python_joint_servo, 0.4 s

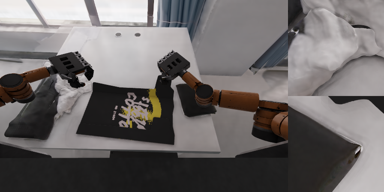R joints 128 -81 28 62 -66 -39 -86, 656 -140 109, 10 -6 -99, -99 7 -10, 0, tips -98 -86 135, -90 -101 132, -44 -74 94, -37 -90 42, -18 -109 36. L joints -67 -29 -92 114 -136 -2 -90, 584 357 146, -8 7 -99, 98 -18 -9, 46, tips -95 75 148, -99 121 153, -77 139 149, -37 91 42, -18 109 36. Torso joints 532. Base. Head 0 58. Camera 100 -1 744, 53 0 -85, 0 -100 0
right.servo_j([2.236, -1.410, 0.495, 1.074, -1.144, -0.687, -1.497])
right.gripper.move(0.000)
right.move_thumb(-0.098, -0.086, 0.135)
right.move_index(-0.090, -0.101, 0.132)
right.move_middle(-0.044, -0.074, 0.094)
right.move_ring(-0.037, -0.090, 0.042)
right.move_little(-0.018, -0.109, 0.036)
left.servo_j([-1.175, -0.513, -1.599, 1.997, -2.382, -0.032, -1.569])
left.gripper.move(0.046)
left.move_thumb(-0.095, 0.075, 0.148)
left.move_index(-0.099, 0.121, 0.153)
left.move_middle(-0.077, 0.139, 0.149)
left.move_ring(-0.037, 0.091, 0.042)
left.move_little(-0.018, 0.109, 0.036)
torso.move(0.532)
base.move(0.000, 0.000, 0.000)
head.move(0.000, 1.012)

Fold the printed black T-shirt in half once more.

right.servo_j([2.133, -1.434, 0.509, 1.315, -1.062, -0.841, -1.756])
right.move_thumb(-0.097, -0.086, 0.135)
right.move_index(-0.089, -0.100, 0.133)
right.move_middle(-0.044, -0.074, 0.093)
right.move_little(-0.019, -0.109, 0.035)
left.gripper.move(0.045)
left.move_thumb(-0.096, 0.075, 0.148)
left.move_middle(-0.077, 0.140, 0.149)
left.move_little(-0.018, 0.109, 0.035)
base.move(0.000, 0.000, 0.001)
